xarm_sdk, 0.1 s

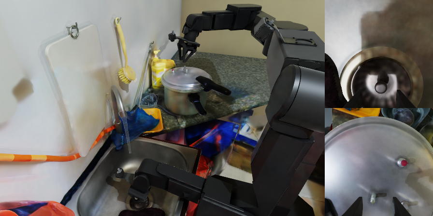R 379 -299 264, 21 21 -96, 67 -75 -2, 29. L 413 226 -87, 27 -1 -96, -1 -100 1, 33. Camera 173 662 656, 25 -78 -57, -95 -31 0
right.set_servo_cartesian([379.1, -298.6, 264.2, -179.1, -17.1, 41.5])
right.set_gripper_position(250)
left.set_servo_cartesian([413.3, 226.1, -87.0, 179.6, -15.6, -0.4])
left.set_gripper_position(282)

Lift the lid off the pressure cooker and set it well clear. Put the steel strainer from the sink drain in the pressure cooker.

right.set_servo_cartesian([367.8, -301.8, 252.6, -179.4, -16.1, 43.0])
left.set_servo_cartesian([408.4, 225.2, -92.9, 179.7, -15.1, -0.3])
left.set_gripper_position(288)
